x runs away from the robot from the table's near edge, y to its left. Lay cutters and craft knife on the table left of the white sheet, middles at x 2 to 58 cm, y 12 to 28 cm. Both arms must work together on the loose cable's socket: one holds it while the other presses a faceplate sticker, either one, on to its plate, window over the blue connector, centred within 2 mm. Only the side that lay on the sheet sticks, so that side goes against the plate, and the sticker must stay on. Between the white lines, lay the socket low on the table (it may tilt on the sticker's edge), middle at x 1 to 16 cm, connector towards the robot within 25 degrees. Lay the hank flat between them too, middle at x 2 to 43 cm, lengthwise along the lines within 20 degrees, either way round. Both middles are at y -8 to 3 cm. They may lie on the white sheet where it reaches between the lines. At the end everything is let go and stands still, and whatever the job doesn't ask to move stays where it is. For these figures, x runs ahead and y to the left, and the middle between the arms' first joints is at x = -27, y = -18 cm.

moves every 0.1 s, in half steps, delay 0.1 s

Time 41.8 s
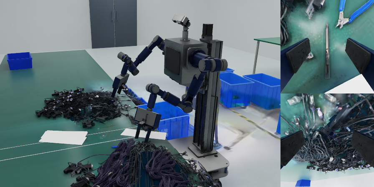C520 R452686760466593515458500409086e487649808 L499702610473592471427500569065e576668659

L418490598504562499500e474492484
L410486627502580501500e469490480
L414484650500592500500e465486479
L430484664500598500500e461482478
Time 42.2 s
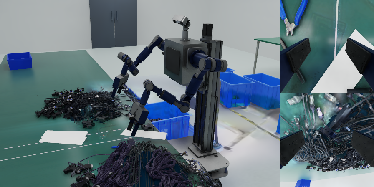C520 R452686760466593515458500409086e487649808 L482700635463593491473499596066e570666656

L455486673498602499500e459480477
L479490669496602501500e459478477
L503494656496600499500e461476478
L523500636494594498500e461474478
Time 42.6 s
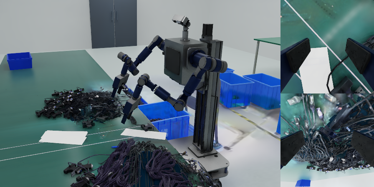C520 R452686760466593515458500409086e487649808 L474698672467593518549501587066e562662651

L536506613496584499500e466476481
L544508590498574495500e472478483
L543508569498560495500e475480487
L532506546499542497500e484486490
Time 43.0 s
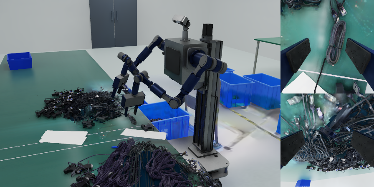C520 R452686760466593515458500409086e487649808 L483699695485594531590501543066e555657647

L520506522501522498500e492494493
L508502507500508500500e497498497
hold
hold
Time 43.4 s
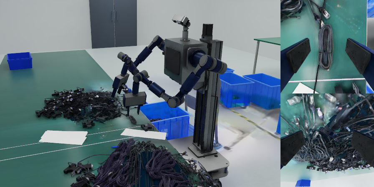C520 R452686760466593515458500409086e487649808 L487700700491594532596500528066e553656646

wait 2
L496512492500502500500
L493524485500504500500
L495528490
L499524497
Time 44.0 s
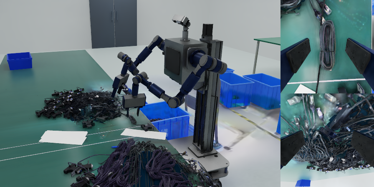C520 R452686760466593515458500409086e487649808 L486703698491594532597500526066e553656645

L500520500
L500518500
L500514500
L499510502
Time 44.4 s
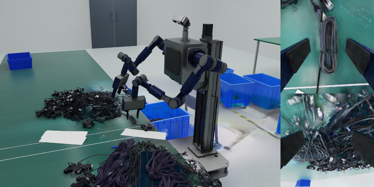C520 R452686760466593515458500409086e487649808 L485707698491594532596500526066e554657644

L500510500
L500510500
L500506500
L500504500
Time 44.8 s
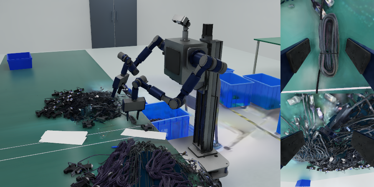C520 R452686760466593515458500409086e487649808 L485709698491594532596500526066e555657644

L500506500
L500504500
hold
hold
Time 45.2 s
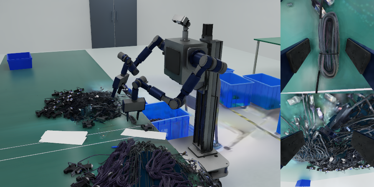C520 R452686760466593515458500409086e487649808 L485710698491594532596500526066e555658644

hold
L500500500500500500460
L500500500500500500460
L500500500500500500477
L500500500500500500487
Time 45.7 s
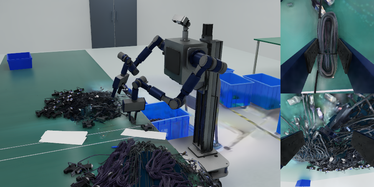C520 R452686760466593515458500409086e487649808 L485710698491594532596500526034e555658644

L500500500500500500487
L500500500500500500487
L500466500
L500430500
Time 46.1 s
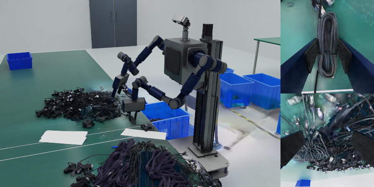C520 R452686760466593515458500409086e487649808 L486709698491594532596500526034e555657644

L500454500
L499488502
hold
hold
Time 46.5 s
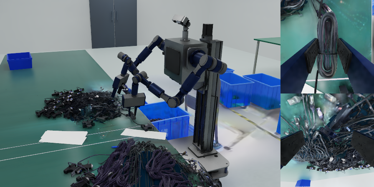C520 R452686760466593515458500409086e487649808 L485701698490594532597501526034e553655645

L493500495500494500490e500500500
L473498482500480500490e498498506
L449494465499462502490e498496512
L432494448499446502490e498494518
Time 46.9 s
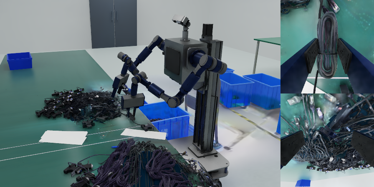C520 R452686760466593515458500409086e487649808 L481702695487594530593500537034e552655645

L423494432499436502490e496492522
L424496417500426500490e496492524
L428498404502420501490e496492528
L441502398502418501490e498492529
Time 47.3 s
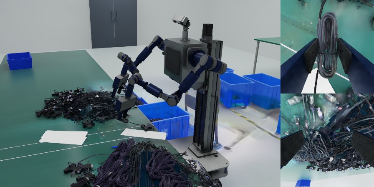C520 R452686760466593515458500409086e487649808 L465701678473594520562501579034e552654650

L458508400502420501490e498490529
L473512405500426500490e499490532
L485514412500432500490e498488529
L495514426500440500490e499490525
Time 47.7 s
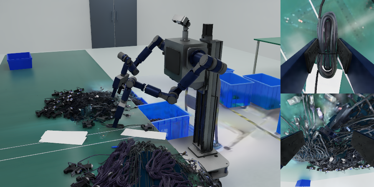C520 R452686760466593515458500409086e487649808 L456703656467594502506500600034e551652656

L502514441501452498490e499490521
L506512460500466500490e499492515
L504506478500480500490e501498509
L501502492500494500490e499498504
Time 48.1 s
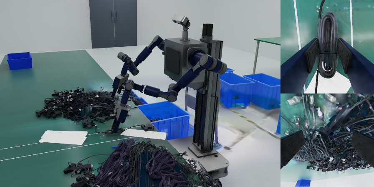C520 R452686760466593515458500409086e487649808 L457706644468594491474500596034e551650660

hold
hold
hold
hold
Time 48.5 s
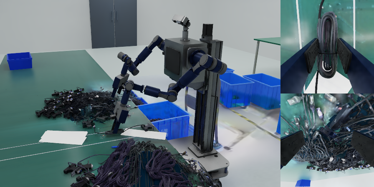C520 R452686760466593515458500409086e487649808 L457706644468594490472500596034e551650661

L500512500
L500522500
L502520501
L502516501
L500512500
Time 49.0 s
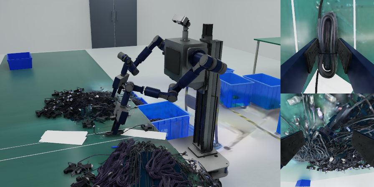C520 R452686760466593515458500409086e487649808 L456709645468594491473500596034e552650661

L500508500
L500504500500500500528
L498500499500500500528
L500500500500500500511
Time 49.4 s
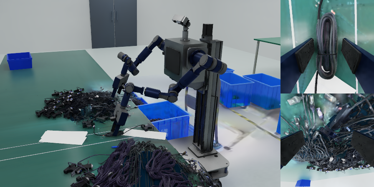C520 R452686760466593515458500409086e487649808 L456710645467594491473500596056e552651661

hold
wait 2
L500488500
L500478500
L506462502
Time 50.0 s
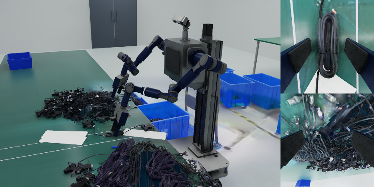C520 R452686760466593515458500409086e487649808 L457709644468594491472500596061e552651661

L511448504
L513444505
L513444505
L506468502
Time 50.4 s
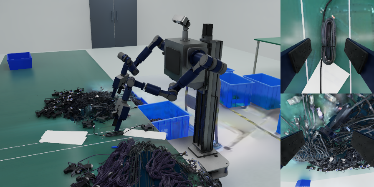C520 R452686760466593515458500409086e487649808 L459699645468594491472500596061e551649663

L499494502
hold
hold
hold
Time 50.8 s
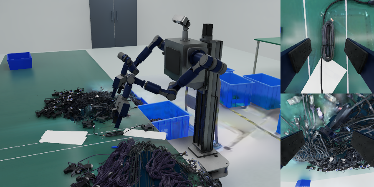C520 R452686760466593515458500409086e487649808 L459695645468594490472500596061e551648664

hold
hold
hold
hold
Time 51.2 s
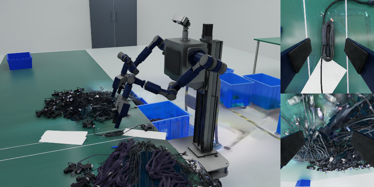C520 R452686760466593515458500409086e487649808 L459695645468594490472500596061e551648664

hold
hold
hold
hold
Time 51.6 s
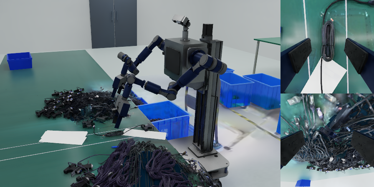C520 R452686760466593515458500409086e487649808 L459695645468594490472500596061e551648664

hold
hold
hold
hold
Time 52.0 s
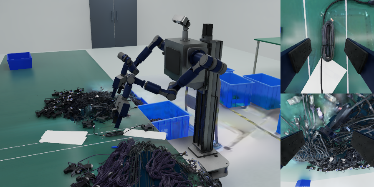C520 R452686760466593515458500409086e487649808 L459695645468594490472500596061e551648664

done
